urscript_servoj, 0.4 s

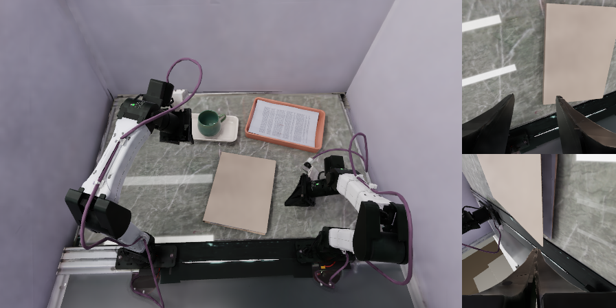R joints -7 72 31 -42 -49 11, 163 -190 84, 16 75 -64, -17 -62 -77, 0. L joints -19 89 98 -68 10 -13, 313 162 270, 42 -32 -85, -21 -94 25, 50. Camera -180 31 957, 53 -2 -85, -3 -100 1
servoj([-0.1169, 1.2532, 0.5349, -0.7263, -0.8619, 0.1962]) # right
rq_move(255) # right
servoj([-0.3328, 1.5615, 1.7136, -1.1841, 0.1759, -0.2259]) # left
rq_move(108) # left

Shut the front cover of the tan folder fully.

servoj([-0.0657, 0.9583, 0.6231, -0.8656, -0.5502, 0.3436]) # right
rq_move(25) # right
servoj([-0.3328, 1.5615, 1.7124, -1.1841, 0.1759, -0.2268]) # left
rq_move(0) # left
